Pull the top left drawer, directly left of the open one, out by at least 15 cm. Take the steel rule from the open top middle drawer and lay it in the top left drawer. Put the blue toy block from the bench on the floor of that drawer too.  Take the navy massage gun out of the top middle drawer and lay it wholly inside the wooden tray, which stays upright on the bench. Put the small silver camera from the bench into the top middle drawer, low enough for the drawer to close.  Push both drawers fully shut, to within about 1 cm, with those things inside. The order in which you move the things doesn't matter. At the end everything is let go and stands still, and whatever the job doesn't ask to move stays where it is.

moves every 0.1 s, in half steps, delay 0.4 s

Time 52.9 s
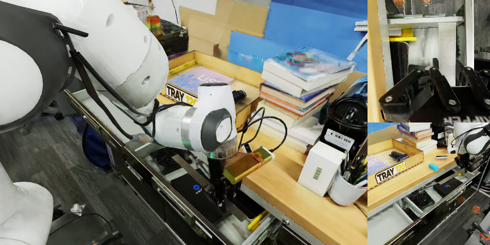C537 R527657356515595473420496440027e446523310

R502504502
R502502502
R502502502
R504502502
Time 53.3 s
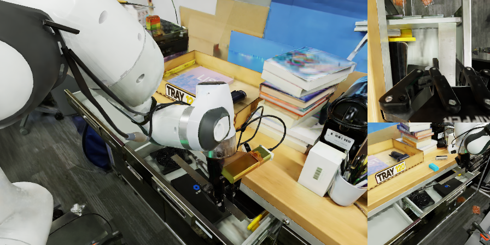C537 R526656355515595473420496440027e444523309

R504502502
R504502502
R504502502
R504502502
R504502502
R504502502
R503502504
R502502502
R502502502
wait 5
R481498520502500498490
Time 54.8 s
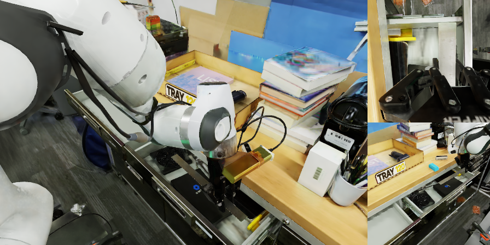C537 R526656355515595473420495440027e445523310

R463498540502500496490
R426496578505500493490
R396494608507502489490
R374492628508502485490
R363490628508502483490
R366490623508504485490
R371488617506504485490
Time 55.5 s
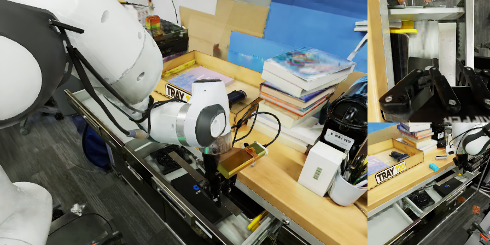C537 R524656359515595474421496439027e444523310

R379488618504504486490
R386488625501504488490
R391492636501502490490
R394500642501504494490
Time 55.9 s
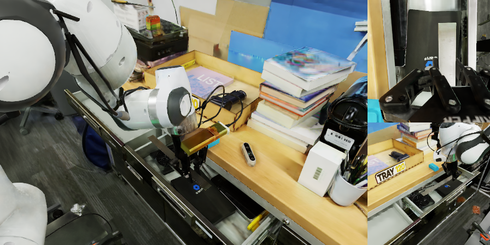C537 R503656383521595479421503438027e441523314

R395506648498504498490
R397510653
R396512659496504503490
R396514661496504503490
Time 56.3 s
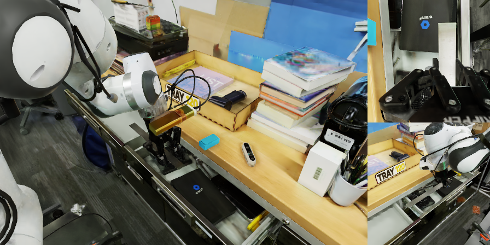C537 R486653399526594480422508438027e440524318

R395514663494504503490
R397514665494504501490
R397516665494504501490
R397516667494504501490
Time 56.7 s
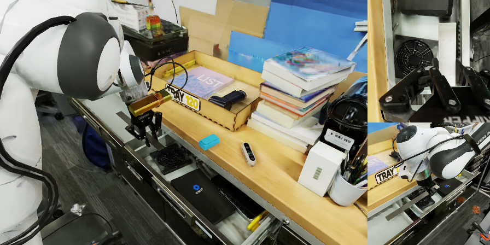C537 R468652421526594478422507438027e449531331

R404528656496506500490
R414542647496506500490
R438568615498506498490
R461586588498506498490
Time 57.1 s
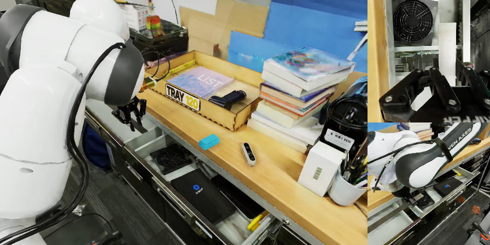C537 R453652440524594476422504437027e453543346

R485602557500506496490
R501606538500506496490
R507592527503504494490
R505576525505504495490
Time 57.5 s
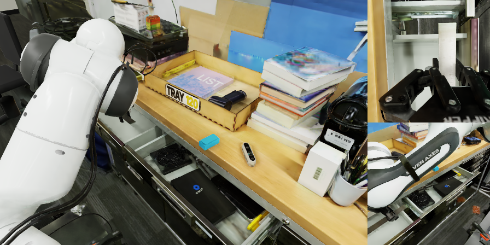C537 R438657460522594473422500437027e446562365

R499558526509502495490
R495544526509502495490
R495536526509500493490
R497532524509500493490
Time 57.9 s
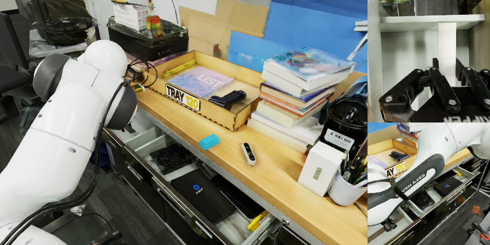C537 R437673463521593469421497438027e444574371

R497522524509500493490
R497514522509500493490
R497508522509502493515
R497504522509502493515
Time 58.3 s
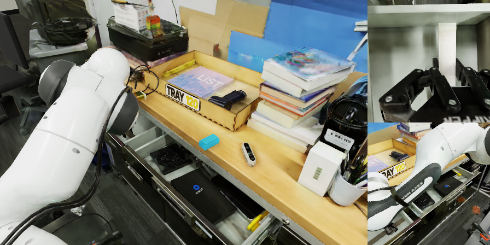C537 R437680463520593469421497439027e444578373

R497502522509500493515
R497504522509500493509
R496504516507500495500
R497504510504500497500
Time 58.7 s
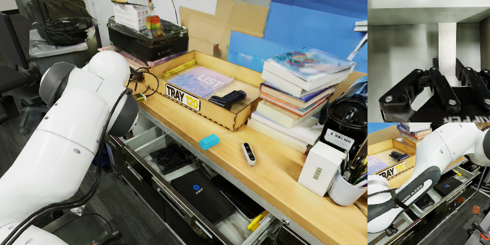C537 R437682463520593469421497439030e444579373

R499502506
hold
hold
hold
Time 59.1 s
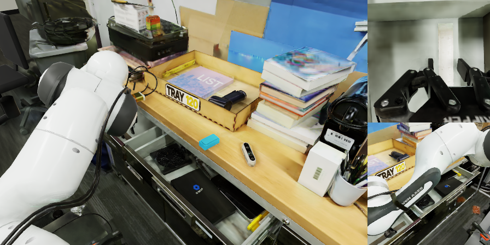C537 R437682465522593471421500439042e443579373

hold
hold
hold
hold
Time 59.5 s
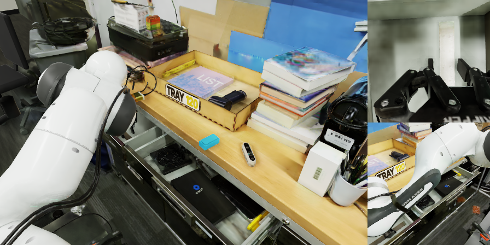C537 R437682466523593472421502439042e443579373

hold
R500470498
R500442498
R503390492500502500500
R506342483500506500500
R528316453504520500520
R545310427508536499520
R574338386514556498517
R597368353517570496509
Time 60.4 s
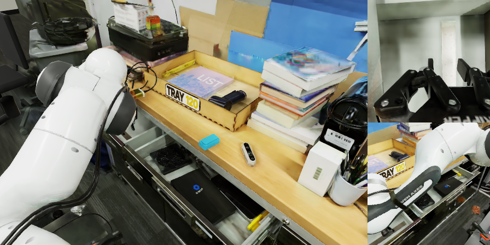C537 R437676468523594474420503440042e443577372

R609396332521580494500
R613414320523586493500
R613424316525590491500
R609428314526592489500
